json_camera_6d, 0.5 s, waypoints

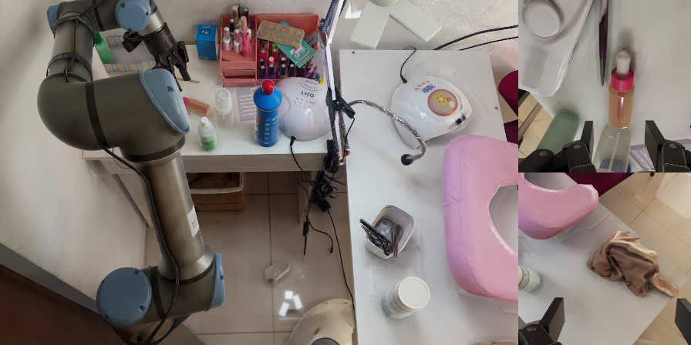R 464 368 736, 35 8 93, 68 66 -31, 88. L -212 -247 1368, 34 70 63, 39 -72 58, 44. Camera 1240, 0 -41 -91
{"right": {"position": [0.464, 0.368, 0.736], "rotation": [0.644, -0.743, -0.183, 0.678, 0.665, -0.313], "gripper": 0.088}, "left": {"position": [-0.212, -0.247, 1.368], "rotation": [-0.855, -0.052, 0.517, 0.393, -0.716, 0.577], "gripper": 0.044}}

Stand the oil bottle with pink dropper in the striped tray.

{"right": {"position": [0.464, 0.368, 0.736], "rotation": [0.644, -0.743, -0.183, 0.678, 0.665, -0.313], "gripper": 0.088}, "left": {"position": [-0.196, -0.201, 1.428], "rotation": [-0.855, -0.055, 0.516, 0.394, -0.716, 0.576], "gripper": 0.044}}
